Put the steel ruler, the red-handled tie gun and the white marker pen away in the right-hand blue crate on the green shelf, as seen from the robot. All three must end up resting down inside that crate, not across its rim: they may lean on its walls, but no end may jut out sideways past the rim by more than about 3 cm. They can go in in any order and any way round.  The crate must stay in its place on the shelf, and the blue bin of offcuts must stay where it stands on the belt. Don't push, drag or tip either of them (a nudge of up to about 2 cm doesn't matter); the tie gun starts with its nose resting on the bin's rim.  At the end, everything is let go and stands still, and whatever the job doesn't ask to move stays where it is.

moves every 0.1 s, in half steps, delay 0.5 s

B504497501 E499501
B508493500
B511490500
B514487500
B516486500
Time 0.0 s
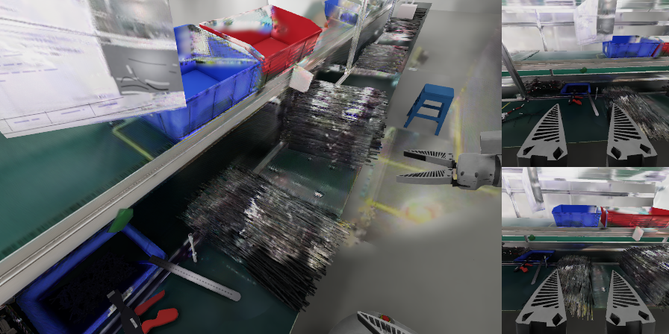C540 R603610386421534551554498584119e726561280 L533610277423537552556501583119e668558186 E500536

B516485500
B516485500
B516485500
B516485500
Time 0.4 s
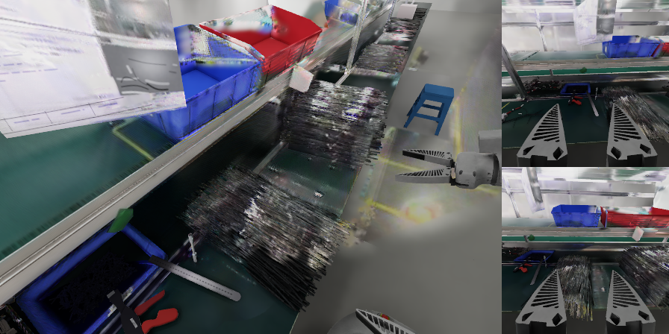C540 R602610387421534551554498584119e726561281 L532610278423537552556501583119e667558187 E500536

B517485500
B517485500
B517485500
B517485500
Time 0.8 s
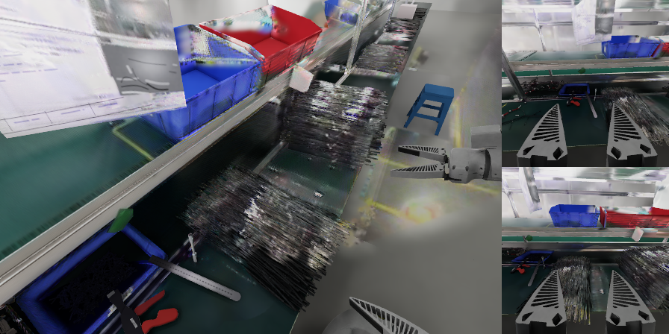C540 R601610392421534551554498584119e725561286 L531610283423537552556501583119e666558192 E500536

B516485500
B516485500
B516485500
B516485500
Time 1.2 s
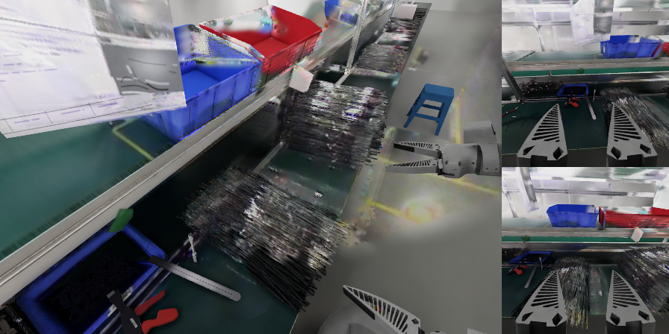C540 R600610397421534551554498584119e723561291 L530610288423537552556501583119e665558197 E500536

B517485500
B517485500
B517485500
B517485500
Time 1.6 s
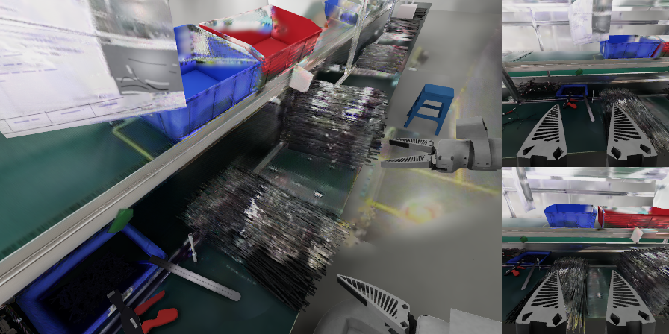C540 R599610402421534551554498584119e722561295 L529610293423537552556501583119e664558201 E500536

B516485500
B516485500
B516485500
B516485500
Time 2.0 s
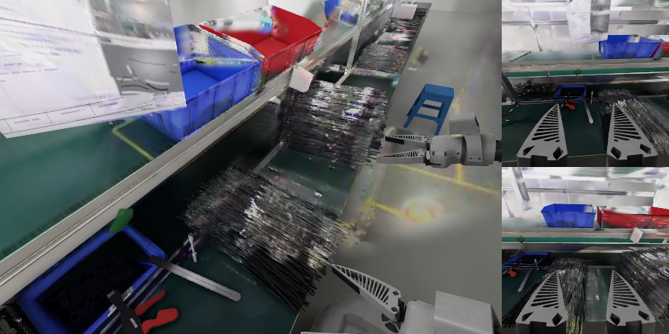C540 R597610406421534551554498584119e721561300 L527610298423537552556501583119e662558206 E500536

B516485500
B516485500
B517485500
B517485500
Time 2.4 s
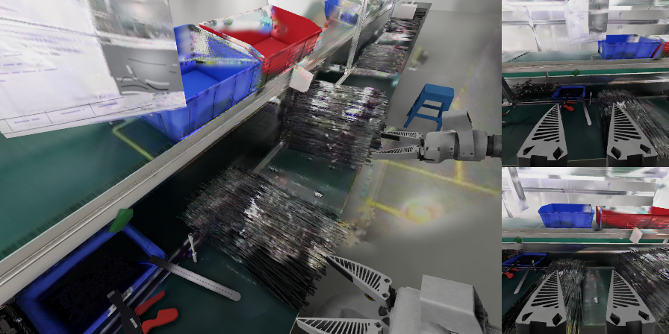C540 R596610411421534551554498584119e719561305 L526610303423537552556501583119e661558211 E500536

B517485500
B517485500
B516485500
B516485500
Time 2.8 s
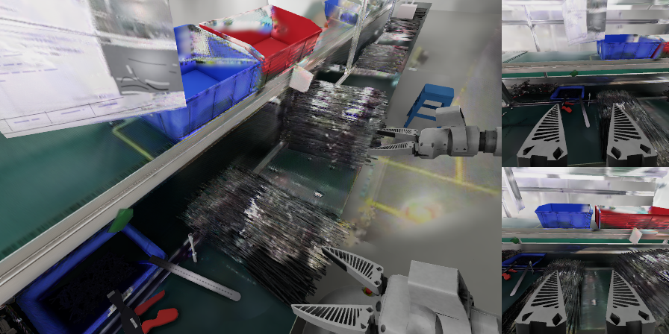C540 R595610416421534551554498584119e718561310 L525610307423537552556501583119e660558216 E500536

B516485500
B516485500
B516485500
B517485500
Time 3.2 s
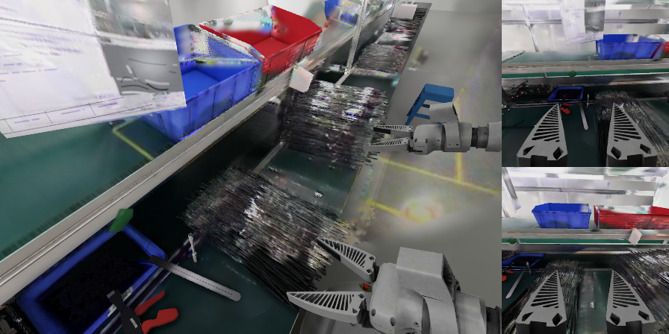C540 R593610421421534551554498584119e717561315 L523610312423537552556501583119e658558221 E500536

B517485500
B517485500
B517485500
B516485500
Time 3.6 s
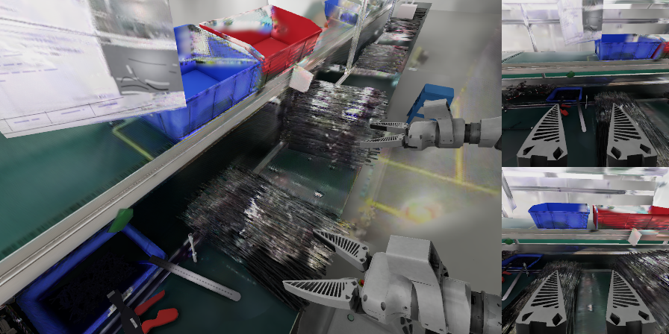C540 R592610426421534551554498584119e716561320 L522610317423537552556501583119e657558226 E500536

B516485500
B516485500
B516485500
B516485500
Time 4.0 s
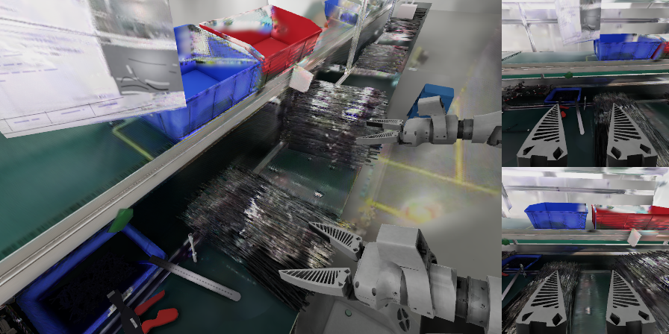C540 R591610431421534551554498584119e714561325 L521610322423537552556501583119e656558231 E500536

B517485500
B517485501
B517485500
B516485500
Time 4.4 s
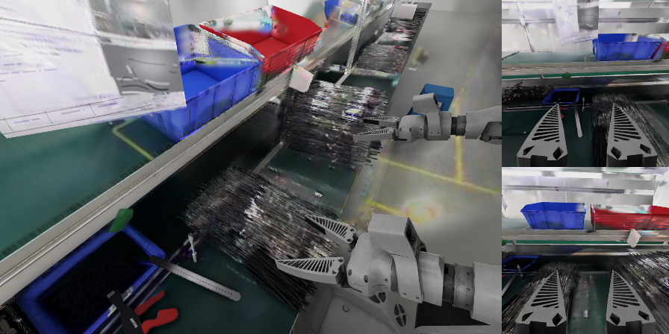C540 R590610436421534551554498584119e713561329 L520610327423537552556501583119e655558235 E500536

B516485500
B516485500
B516485500
B517485500
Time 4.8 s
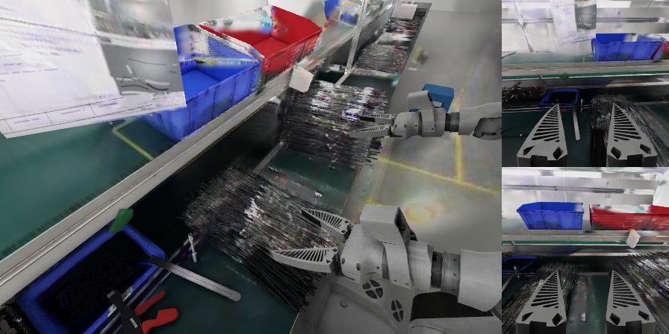C540 R588610440421534551554498584119e712561334 L518610332423537552556501583119e653558240 E500536

B517485500
B517485500
B516485500
B516485500
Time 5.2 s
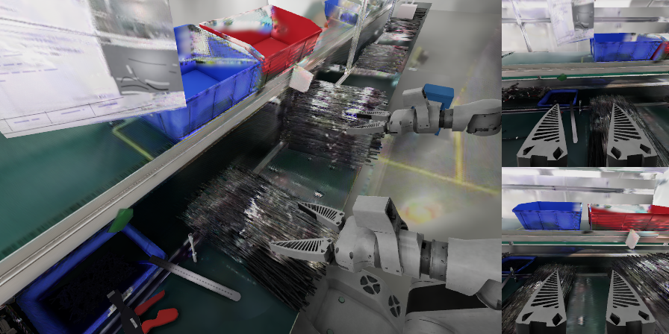C540 R587610445421534551554498584119e710561339 L517610337423537552556501583119e652558245 E500536

B516485500
B516485500
B517485500
B517485500
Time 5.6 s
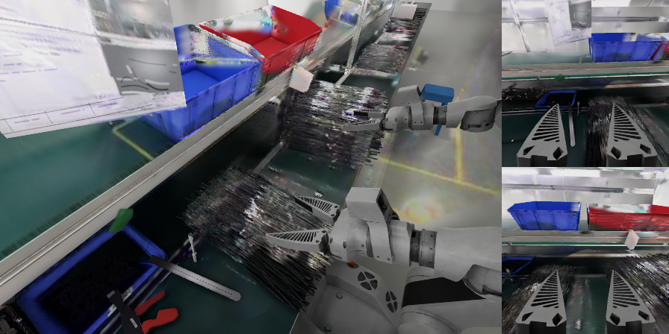C540 R586610450421534551554498584119e709561344 L516610341423537552556501583119e651558250 E500536

B517485500
B516485500
B516485500
B516485500
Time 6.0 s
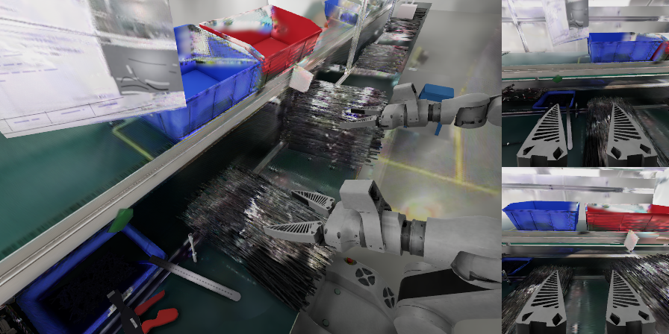C540 R585610455421534551554498584119e708561349 L515610346423537552556501583119e650558255 E500536

B516485500
B517485500
B517485500
B517485500
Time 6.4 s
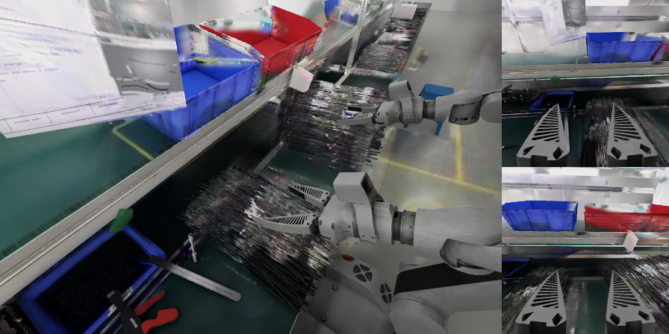C540 R583610460421534551554498584119e707561354 L513610351423537552556501583119e648558260 E500536

B516485500
B516485500
B516485500
B516485500
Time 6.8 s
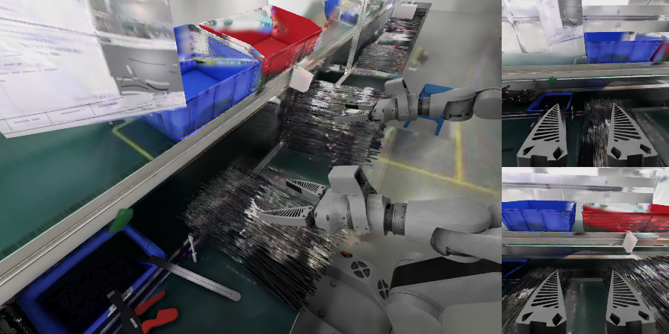C540 R582610465421534551554498584119e705561359 L512610356423537552556501583119e647558265 E500536

B517485500
B517485500
B513488500
B509492500
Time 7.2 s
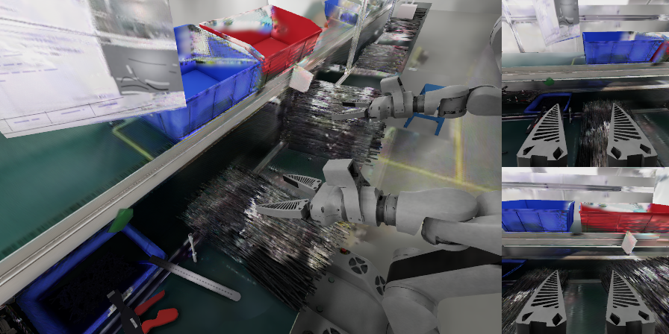C540 R581610470421534551554498584119e704561363 L511610361423537552556501583119e646558269 E500536

B505495500
hold
hold
hold
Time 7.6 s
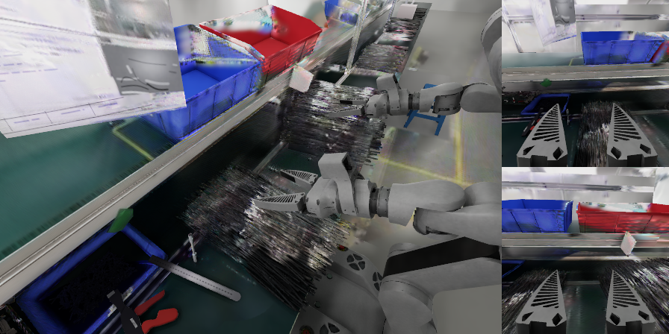C540 R579610474421534551554498584119e703561368 L509610366423537552556501583119e644558274 E500536

hold
L494510499498502501460
L489520498497504502460
L470548493492508503462
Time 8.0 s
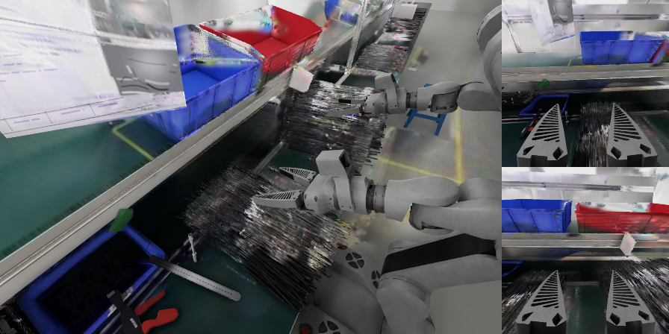C540 R579610476421534551554498584119e702561370 L509610368423537552556501583119e644558276 E500536

L453572490491510504486
L439590487491508501494
L432598487494508499500
L426600486498504497500
L423598483498502497500
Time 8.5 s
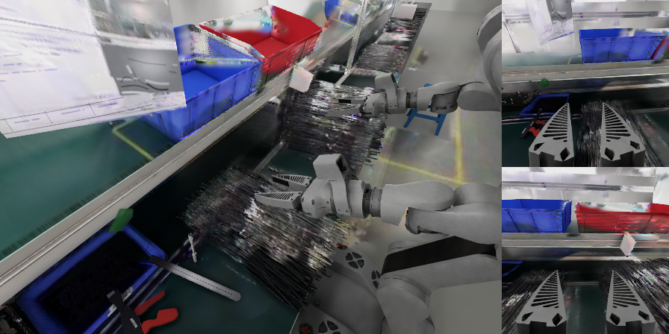C540 R579610476421534551554498584119e702561370 L507614367423538552558504582070e641561276 E500536

L420594483500500496500
L420592483500498493500
L418590487500496493500
L417590489501494494500
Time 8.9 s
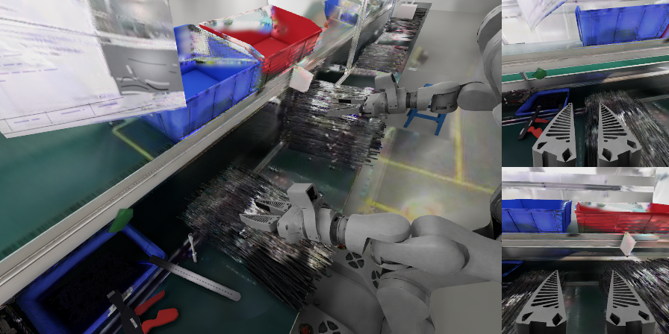C540 R579610476421534551554498584119e702561370 L496634363427542554562508578059e629574275 E500536

L422582498503494493500
L426572507505496492500
L437552512504498495500
L447536518503498498500
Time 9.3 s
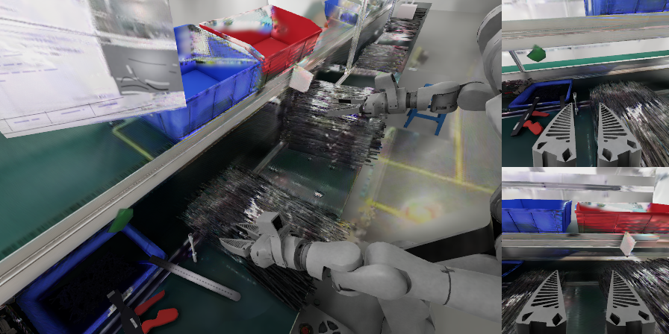C540 R579610476421534551554498584119e702561370 L481655358429546553562506578059e615586278 E500536

L467520514
L480508510
L492500505
L498498504
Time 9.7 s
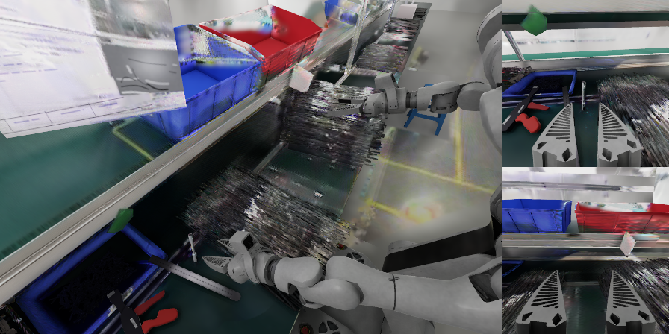C540 R579610476421534551554498584119e702561370 L467672357430550550559502581059e600595283 E500536

hold
hold
hold
hold
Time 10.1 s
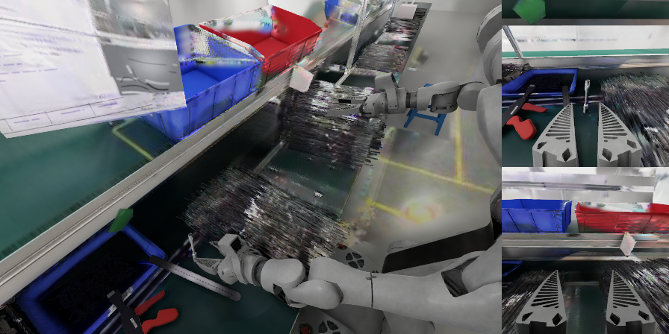C540 R579610476421534551554498584119e702561370 L461677359429550550558500581059e593598287 E500536

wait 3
L489508509
L479516519
L458524532502502499500
L444532539
L443528537
L450520533
L466512522
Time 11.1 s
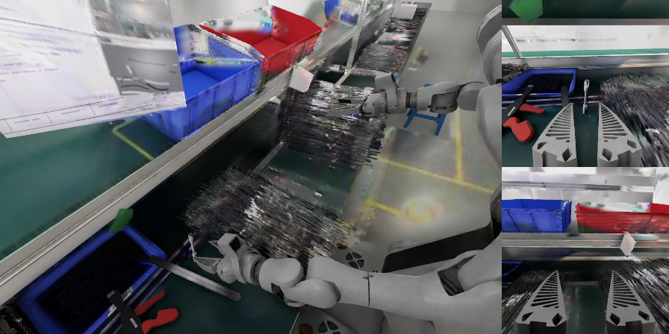C540 R579610476421534551554498584119e702561370 L460678360430550551559500581059e591598288 E500536

L477504512
L488502503500500500460
L496498500498500501460
L500498500500500500461
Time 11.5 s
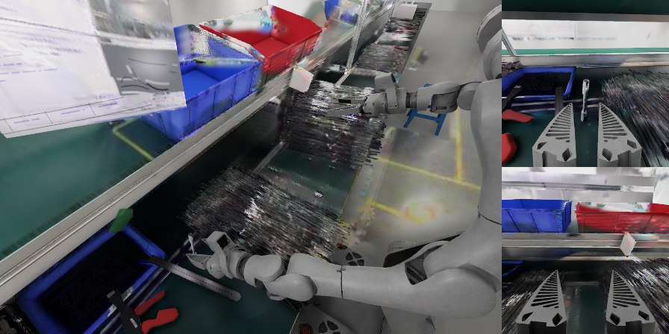C540 R579610476421534551554498584119e702561370 L451685367431550552559499580059e581601294 E500536

L500500500500498500486
L501502497500498500494
L501502497500500500494
L502502499500500500494
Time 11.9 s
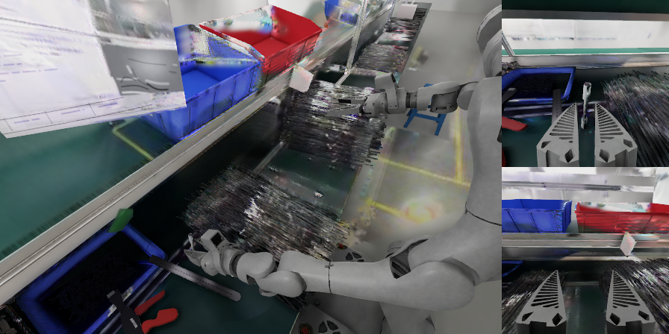C540 R579610476421534551554498584119e702561370 L447686370431550552559499580027e576602297 E500536

L503494498
L505486497
L509464496
L515446493
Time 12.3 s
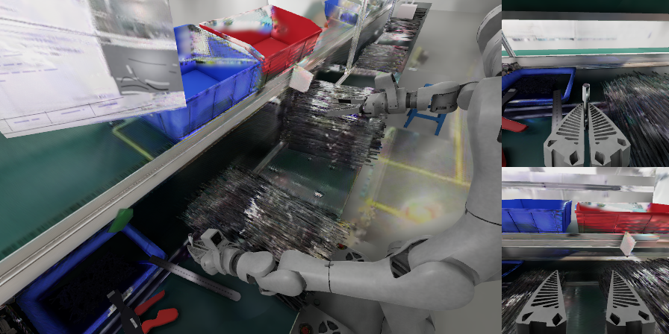C540 R579610476421534551554498584119e702561370 L447686370430550552559500581007e576602297 E500536

L518438491
L521438491
L516452495
L511466495
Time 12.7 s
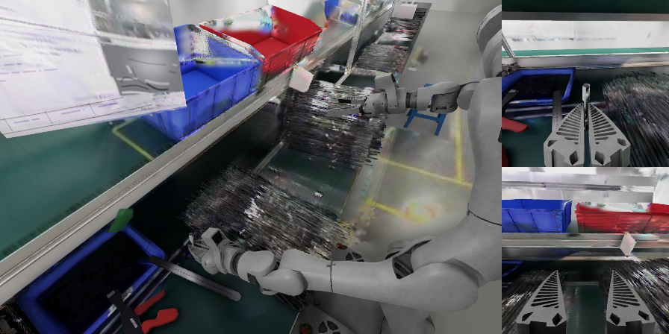C540 R579610476421534551554498584119e702561370 L448684370430550552560500580007e578601296 E500536

L505482497
L501492497
hold
hold
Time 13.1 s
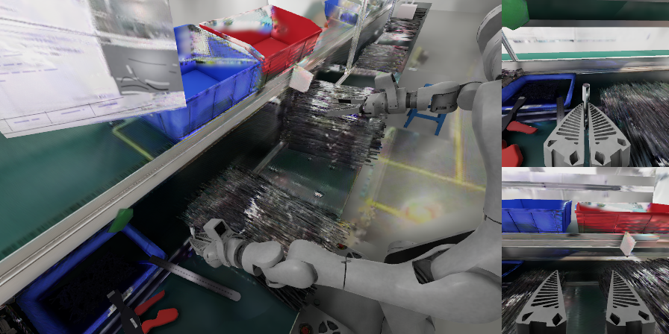C540 R579610476421534551554498584119e702561370 L451672369430550552559500580007e584600291 E500536

hold
hold
hold
hold
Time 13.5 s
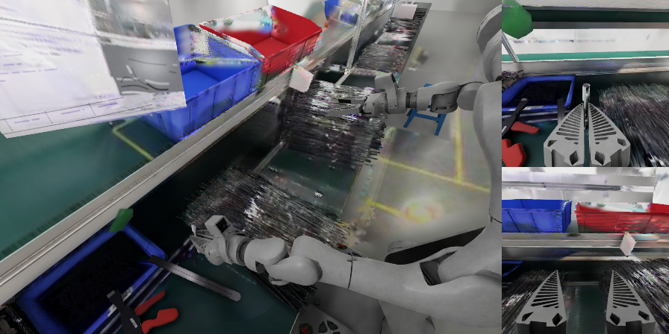C540 R579610476421534551554498584119e702561370 L452669368430550552559500580007e586599290 E500536

hold
L503490505498502501494
L507480510499504503494
L517448522497510509494
L527420535494514513494
L537398543492518517494
L541388545490518518494
L545384547489518519494
L545384547490518521494
L542382547491518520494
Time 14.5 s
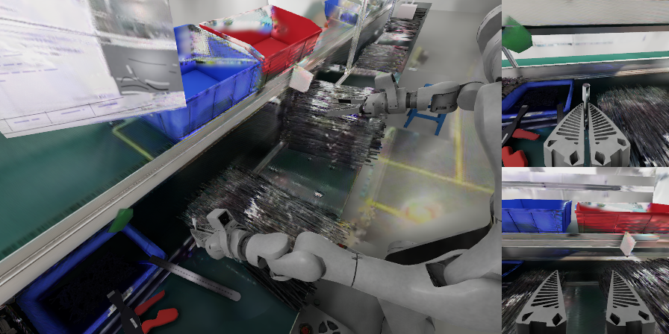C540 R579610476421534551554498584119e702561370 L454660371430547554562503578007e587598287 E500536

L542382547491518520494
L542378547492518522494
L541378545492516522494
L539378546492516522494
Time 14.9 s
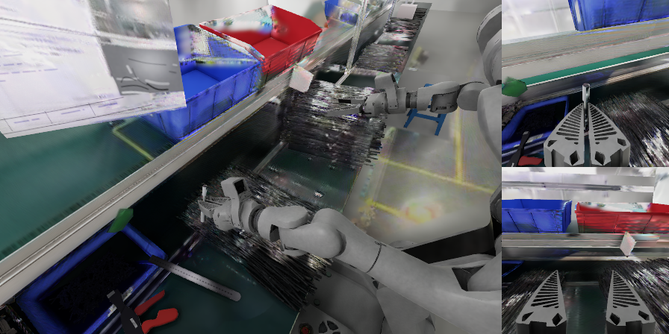C540 R579610476421534551554498584119e702561370 L462637380431542559570517569007e590594281 E500536

L538376544494516523494
L535372547495516525494
L533372548495516525494
L528370551496516527494
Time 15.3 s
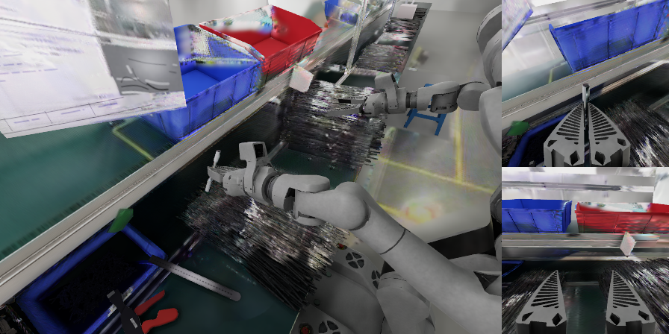C540 R579610476421534551554498584119e702561370 L470612390433535566574531559007e589590276 E500536

L524368551495516529494
L515368557496516531494
L509370561496514531494
L494388568494514528494
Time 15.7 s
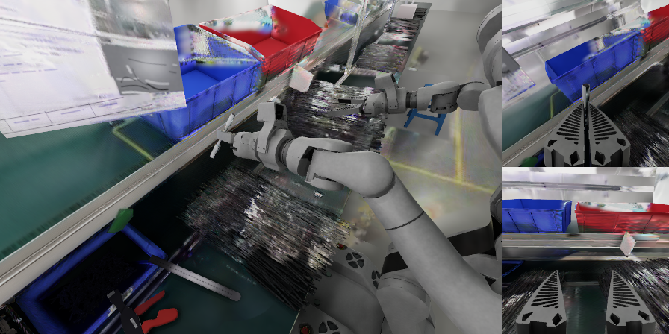C540 R579610476421534551554498584119e702561370 L478588399436528572575544549007e581587274 E500536

L479400571493514526494
L456428571490510521494
L444448572488508518494
L434464567484504513494
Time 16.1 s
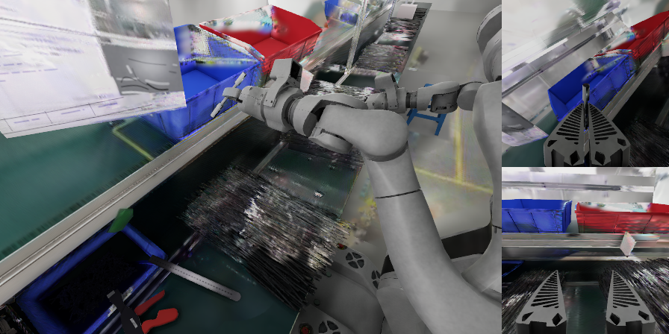C540 R579610476421534551554498584119e702561370 L483563410440518578570559540007e565584276 E500536

L431474566483504511494
L423480562482502509494
L422484560482500509494
L419486555479498509494
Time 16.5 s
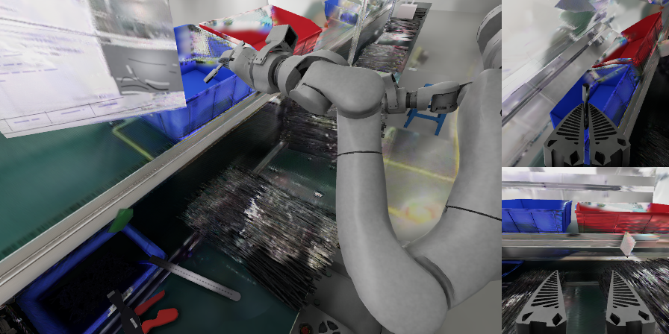C540 R579610476421534551554498584119e702561370 L479550425445516582564571529007e542575284 E500536

L419490552477498508494
L414494548475496509494
L416498550473496510494
L418506550469496511494
